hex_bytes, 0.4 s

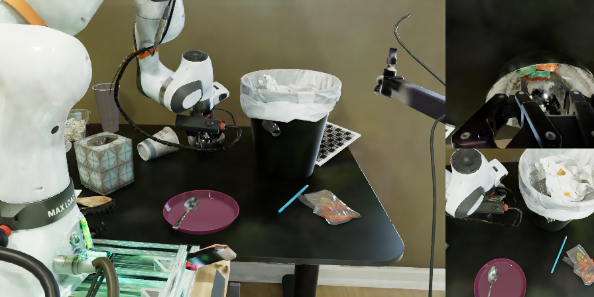R -58 521 1257, 4 91 42, -98 -3 17, 39. Camera 562, 0 40 92, 100 0 0

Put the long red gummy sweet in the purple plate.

8018018998008008008F3
